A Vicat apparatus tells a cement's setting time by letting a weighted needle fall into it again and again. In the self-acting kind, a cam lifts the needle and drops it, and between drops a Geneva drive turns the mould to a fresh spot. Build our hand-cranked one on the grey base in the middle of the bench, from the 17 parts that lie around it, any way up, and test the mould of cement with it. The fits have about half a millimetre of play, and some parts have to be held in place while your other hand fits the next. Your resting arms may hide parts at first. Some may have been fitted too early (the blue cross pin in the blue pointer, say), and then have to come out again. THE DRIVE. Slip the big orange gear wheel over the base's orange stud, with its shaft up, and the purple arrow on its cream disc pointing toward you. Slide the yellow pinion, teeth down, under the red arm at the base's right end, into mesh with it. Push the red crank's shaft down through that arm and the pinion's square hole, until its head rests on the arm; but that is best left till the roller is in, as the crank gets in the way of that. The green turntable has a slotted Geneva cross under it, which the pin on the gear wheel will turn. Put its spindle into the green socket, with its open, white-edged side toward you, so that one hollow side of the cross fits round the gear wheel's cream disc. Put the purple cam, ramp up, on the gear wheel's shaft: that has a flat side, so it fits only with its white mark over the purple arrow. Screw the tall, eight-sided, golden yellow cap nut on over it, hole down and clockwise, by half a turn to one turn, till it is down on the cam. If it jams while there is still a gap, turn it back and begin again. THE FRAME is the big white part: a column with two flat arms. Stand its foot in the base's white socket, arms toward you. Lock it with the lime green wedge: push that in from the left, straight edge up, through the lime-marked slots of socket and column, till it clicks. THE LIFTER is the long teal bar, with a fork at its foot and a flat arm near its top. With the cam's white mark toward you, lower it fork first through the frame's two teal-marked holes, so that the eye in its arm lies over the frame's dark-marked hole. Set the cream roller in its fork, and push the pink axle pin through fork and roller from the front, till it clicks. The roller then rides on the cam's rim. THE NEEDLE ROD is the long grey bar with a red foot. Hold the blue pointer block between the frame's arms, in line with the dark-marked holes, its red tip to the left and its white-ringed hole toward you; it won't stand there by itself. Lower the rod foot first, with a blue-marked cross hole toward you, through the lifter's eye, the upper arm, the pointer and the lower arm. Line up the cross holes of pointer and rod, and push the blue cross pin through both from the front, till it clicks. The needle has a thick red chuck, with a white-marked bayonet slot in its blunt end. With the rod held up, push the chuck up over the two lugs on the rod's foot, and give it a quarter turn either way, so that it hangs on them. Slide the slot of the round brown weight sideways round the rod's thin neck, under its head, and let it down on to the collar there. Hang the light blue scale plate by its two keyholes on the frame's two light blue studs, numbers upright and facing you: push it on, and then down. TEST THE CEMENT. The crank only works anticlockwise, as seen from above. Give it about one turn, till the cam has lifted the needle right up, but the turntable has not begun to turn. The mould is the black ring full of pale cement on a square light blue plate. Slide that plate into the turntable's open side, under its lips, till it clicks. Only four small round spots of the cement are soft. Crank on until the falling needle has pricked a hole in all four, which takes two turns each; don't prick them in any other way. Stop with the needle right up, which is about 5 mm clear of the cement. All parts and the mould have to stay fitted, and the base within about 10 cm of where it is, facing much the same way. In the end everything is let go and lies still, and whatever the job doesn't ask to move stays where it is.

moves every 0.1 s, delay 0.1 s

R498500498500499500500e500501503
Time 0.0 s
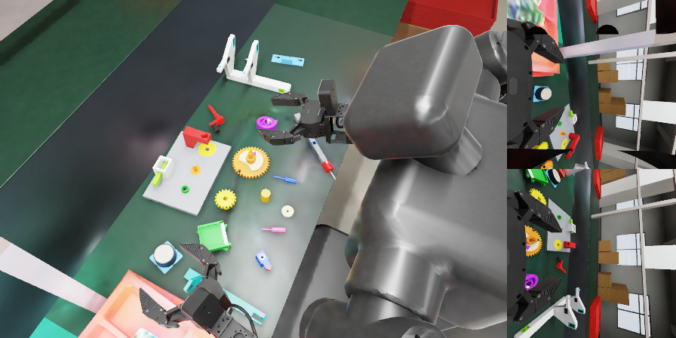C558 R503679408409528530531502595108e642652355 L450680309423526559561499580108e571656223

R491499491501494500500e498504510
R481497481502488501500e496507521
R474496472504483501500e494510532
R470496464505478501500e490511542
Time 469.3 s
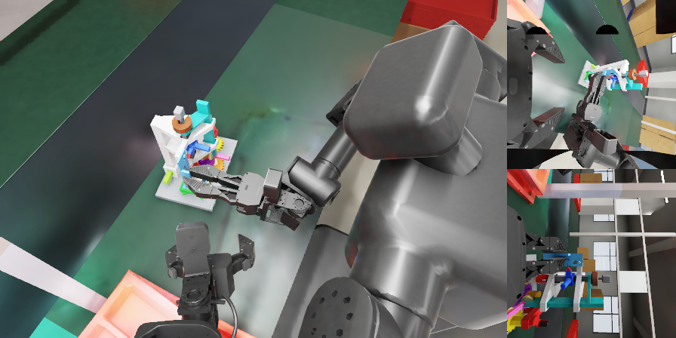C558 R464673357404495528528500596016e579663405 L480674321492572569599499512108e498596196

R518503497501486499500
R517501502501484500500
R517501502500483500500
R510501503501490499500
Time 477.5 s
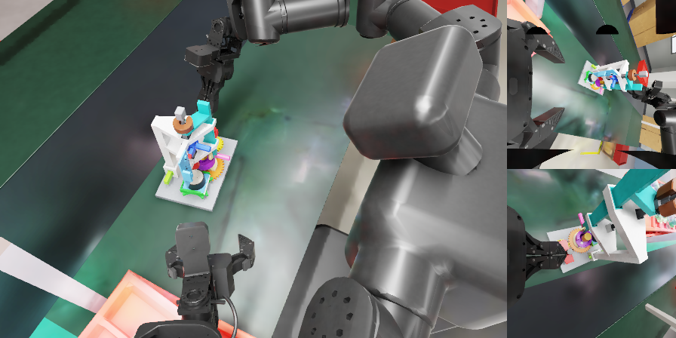C558 R466693415472588461418500558000e569620436 L480674321492572569599499512108e498596196

R493500487
R488499477
R486499473
R490499472
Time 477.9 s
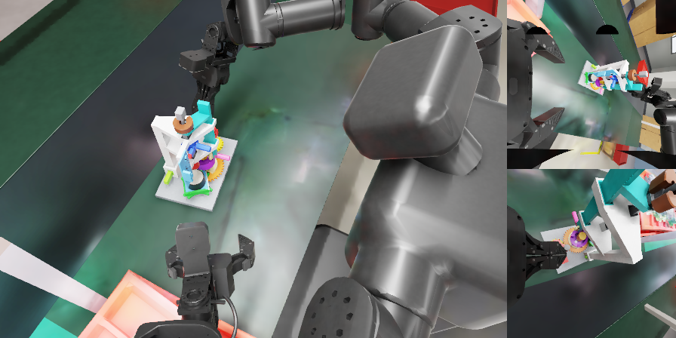C558 R461693408472588461419500558000e566621434 L480674321492572569599499512108e498596196

R497501478
R506501485
R512502487
R517503495
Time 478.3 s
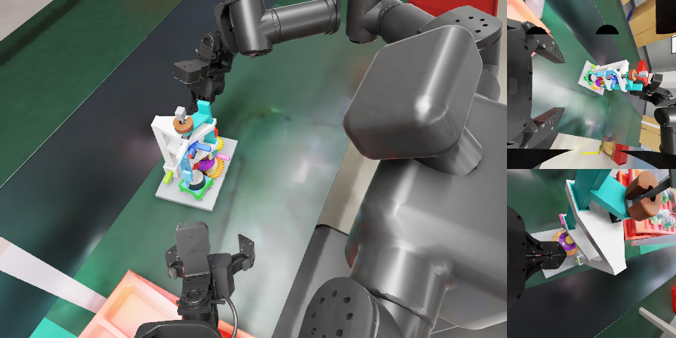C558 R462692399472588460418500557000e565622434 L480674321492572569599499512108e498596196

R519503502
R523503505
R528505506
R531506508502502498500
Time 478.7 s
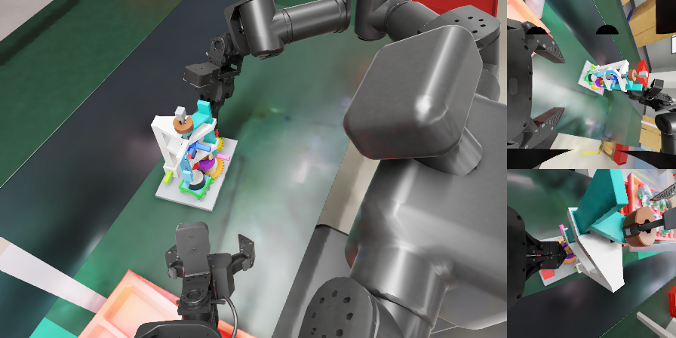C558 R469691397472587459417500556000e571621436 L480674321492572569599499512108e498596196

R531506509502502498500
R522504512
R515503517
R508502520
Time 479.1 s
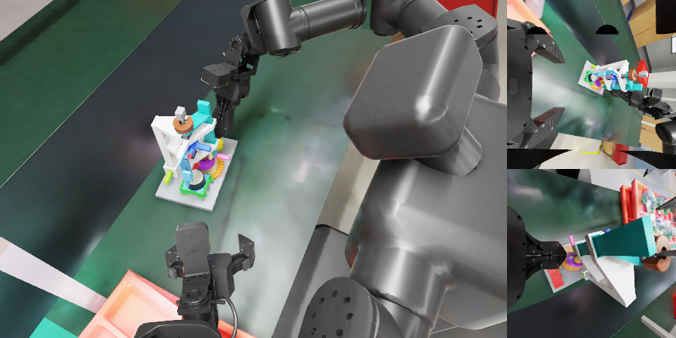C558 R477692399473588460417500556000e578620438 L480674321492572569599499512108e498596196

R504503523
R500503526
R499503527
R498503528
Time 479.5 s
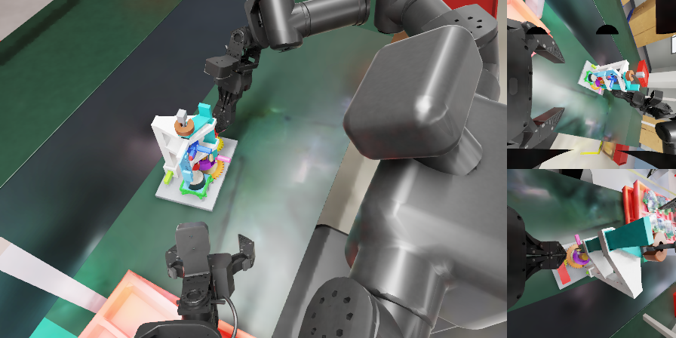C558 R478692405473588460417500556000e580619438 L480674321492572569599499512108e498596196

R499503528
R499502524
R499501519
R500502515
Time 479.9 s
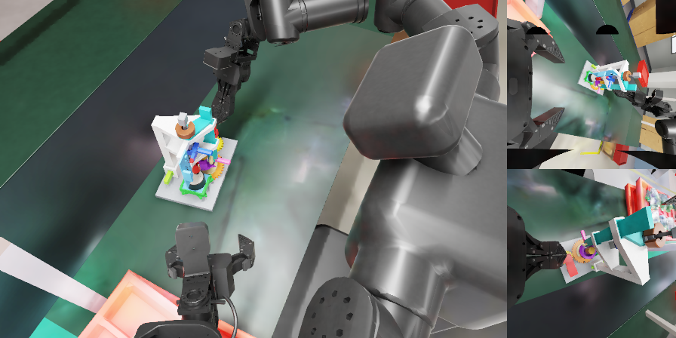C558 R477692413473588460418501557000e580618438 L480674321492572569599499512108e498596196

R498502512
R496501510
R494501509
R493501508e495506498
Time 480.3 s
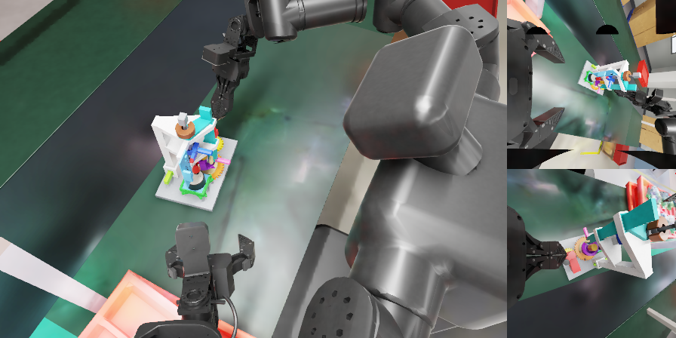C558 R475693416473588461418501557000e579619438 L480674321492572569599499512108e498596196

R493501508
R496501505
R499501504
R500501503
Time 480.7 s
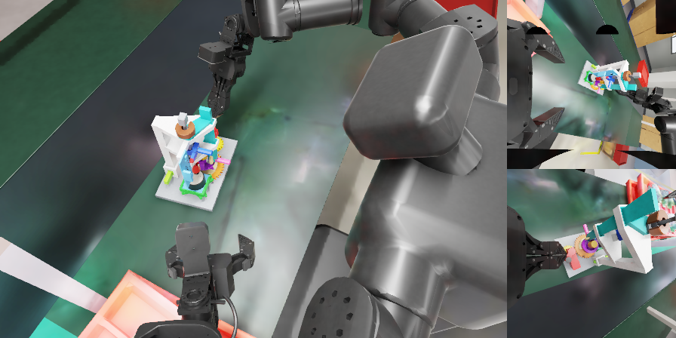C558 R474693417473588461418500557000e577620437 L480674321492572569599499512108e498596196

R500501503
R500501503
R500500502
hold
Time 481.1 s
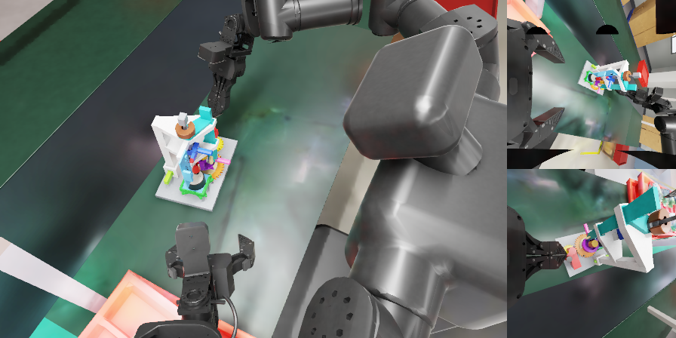C558 R474693418473588461418500557000e577620437 L480674321492572569599499512108e498596196

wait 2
R494500501
R487501502
R483500498
R483499494
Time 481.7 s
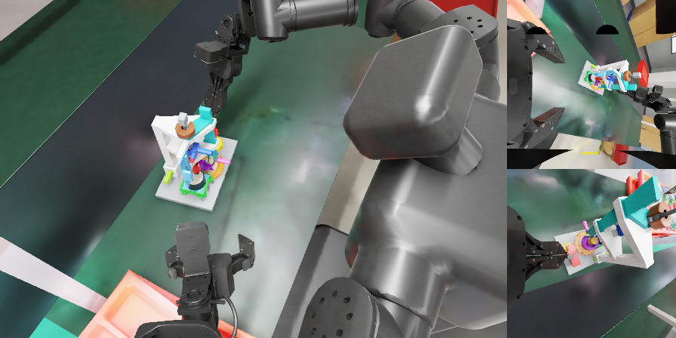C558 R470693418473588462418500558000e574621436 L480674321492572569599499512108e498596196

R486499488
R488500484
R490500482
R491500479
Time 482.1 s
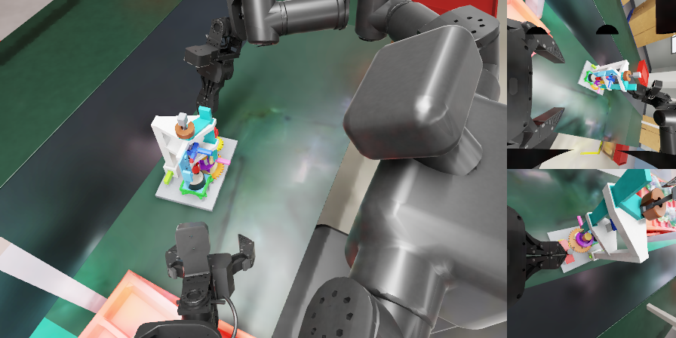C558 R465693414473589462419500559000e568622435 L480674321492572569599499512108e498596196

R490500476
R490500475
R491500475
R496501483
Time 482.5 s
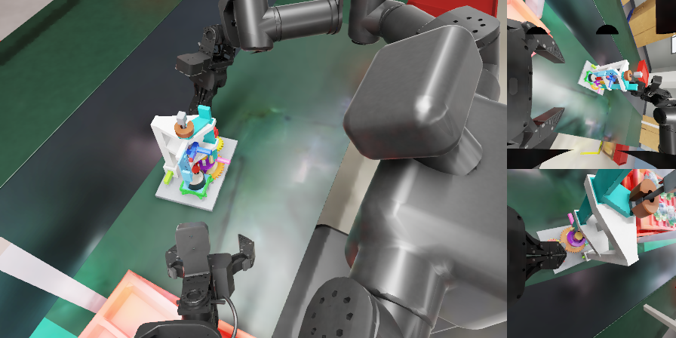C558 R460693407472588463419499558000e565623433 L480674321492572569599499512108e498596196

R501501486
R505502486
R506502484
R505503489
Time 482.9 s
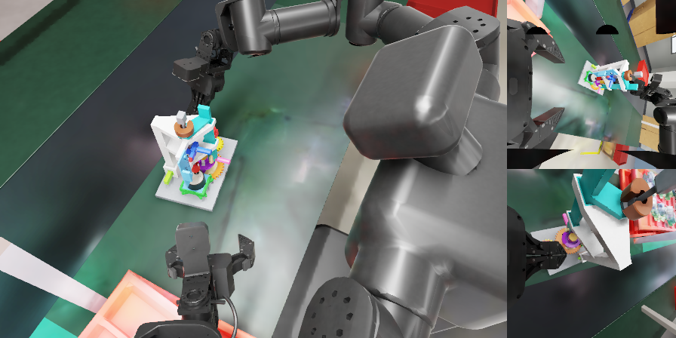C558 R460693403472588463419498558000e564623433 L480674321492572569599499512108e498596196

R507503492
R510503493
R512503493
R512503494
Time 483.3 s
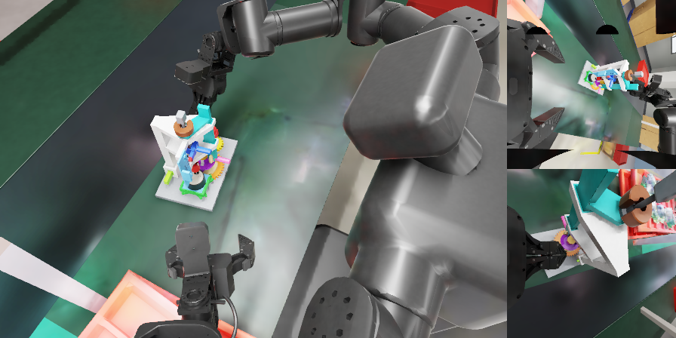C558 R462693402471588463419498558000e565623433 L480674321492572569599499512108e498596196

R509503494
R506503495
R505504495
R505504495
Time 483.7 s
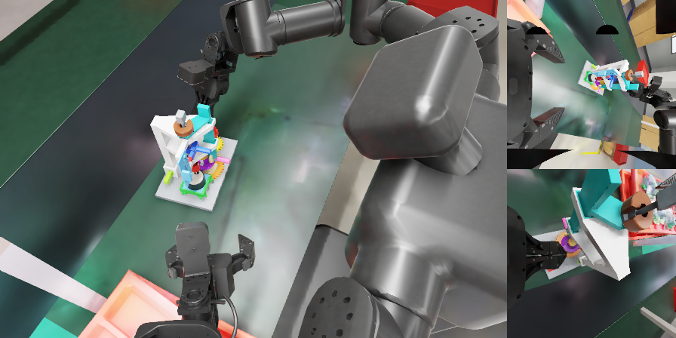C558 R463692402471588463419498558000e567623434 L480674321492572569599499512108e498596196

R505504495
R505504495
R505503496
R505503496
R505503495
R505503495
R504503496
R504504496
R504504496
R504503496
R504503496
R504503496
R512503495
R519503494
R526503495
R526502504
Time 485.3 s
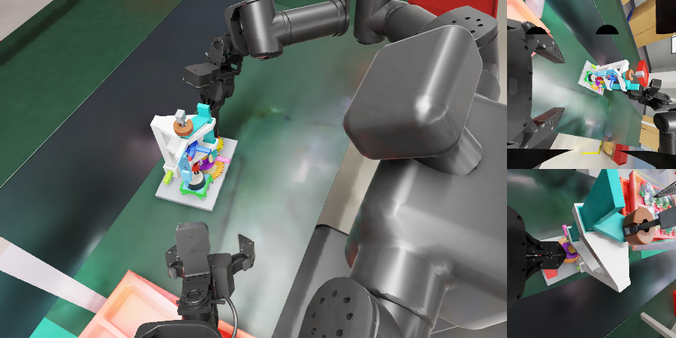C558 R468693398473588460418501557000e570623435 L480674321492572569599499512108e498596196

R525500509
R523500509
R515500514
R508500519
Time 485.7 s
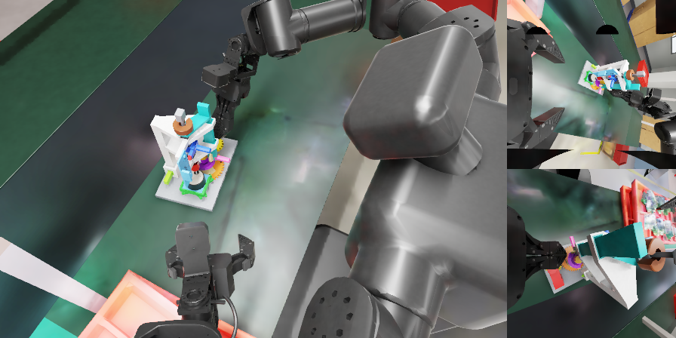C558 R478693399473588460417501556000e578622437 L480674321492572569599499512108e498596196

R503500522
R499500524
R496500527
R494500530502502500500
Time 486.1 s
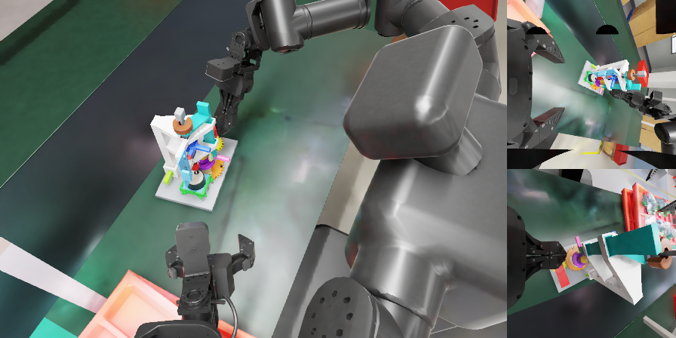C558 R479692404474587459417502556000e581621438 L480674321492572569599499512108e498596196

R494500534502503500500
R494500533502502501500
R493498527502501502500
R490499522502502501500
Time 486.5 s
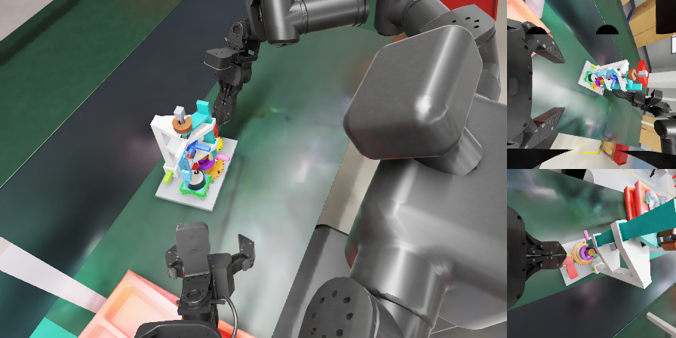C558 R478693412475588459417503556000e580620438 L480674321492572569599499512108e498596196

R488499516502502501500
R486499511
R490497506
R490497504
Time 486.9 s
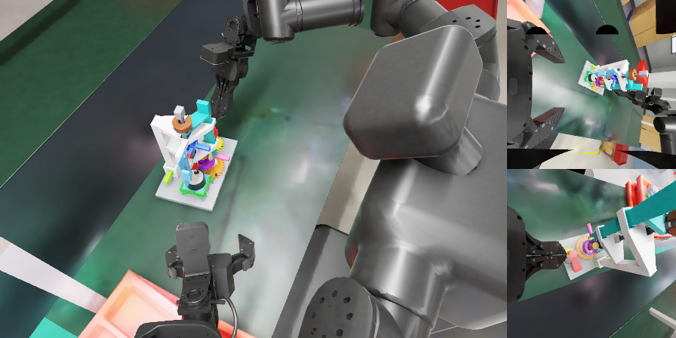C558 R476694417474588460418502558000e578621437 L480674321492572569599499512108e498596196

R489497503
R488497503
R488497503
R490496502
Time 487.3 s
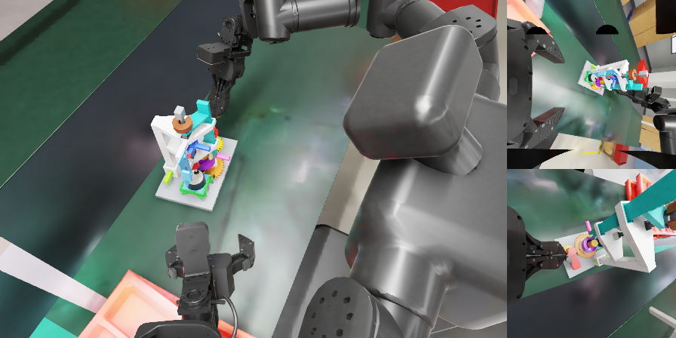C558 R473694417474588460418502558000e576621437 L480674321492572569599499512108e498596196

R493496502
R495497503
R495497503
R495497503
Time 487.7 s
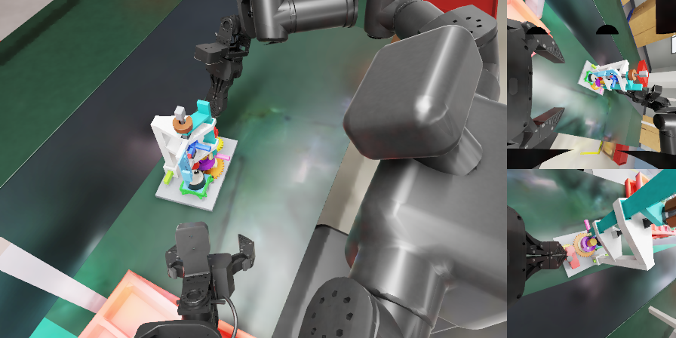C558 R472694417474588460418502558000e575621437 L480674321492572569599499512108e498596196

R497497502
R498498502
R498499501
hold
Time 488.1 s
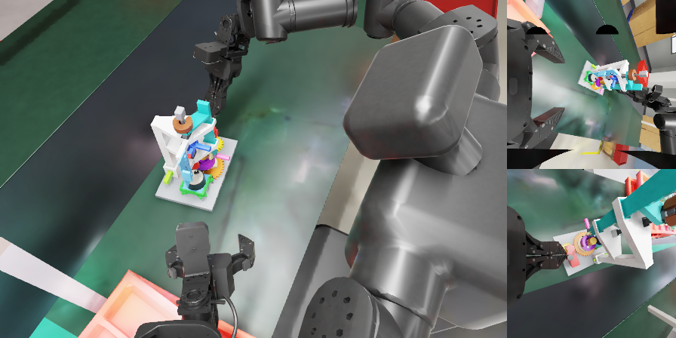C558 R471693418473588461418501558000e575621437 L480674321492572569599499512108e498596196

hold
hold
R493500498
R486500496
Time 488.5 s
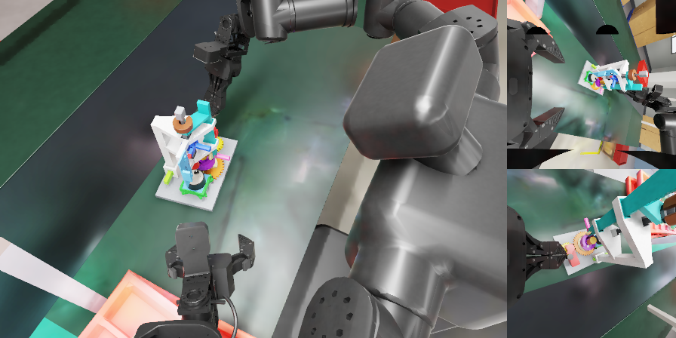C558 R470693418473588461419500558000e574621436 L480674321492572569599499512108e498596196

R485500490
R488500488
R491501485
R493502483
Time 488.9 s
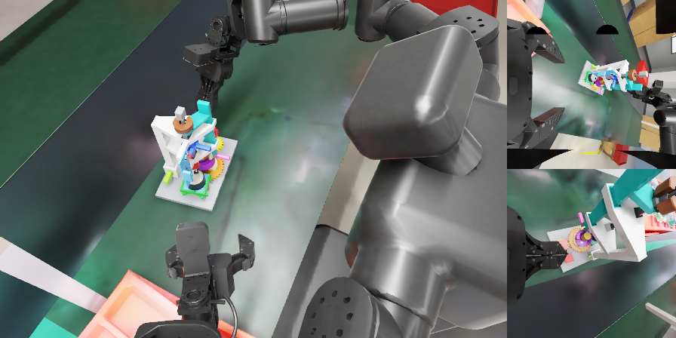C558 R464693415472588462419500559000e568622434 L480674321492572569599499512108e498596196

R490502475
R487501469
R493501470
R503502477
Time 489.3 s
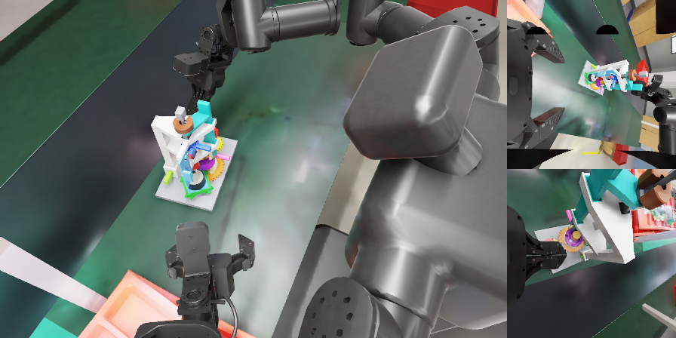C558 R460692407472588462419499558000e564623433 L480674321492572569599499512108e498596196

R511503484
R515504487
R519504494
R522505498
